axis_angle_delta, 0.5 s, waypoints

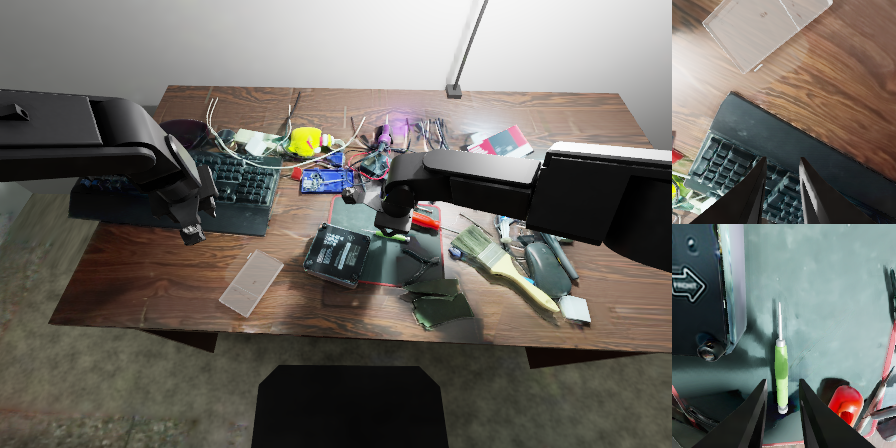R 531 -77 35, -1 1 -100, 97 -25 -1, 24. L 509 285 125, 6 -2 -100, -42 91 -4, 25. Base. Camera 218 27 603, 49 2 -87, 1 -100 -1

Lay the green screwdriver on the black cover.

right position: 0.6 0.0 -0.9; rotation: -0.30 -0.89 0.33 1.0; gripper: 2.5
left position: 0.0 0.0 0.0; gripper: 2.6
base: 0.0 0.0 0.0
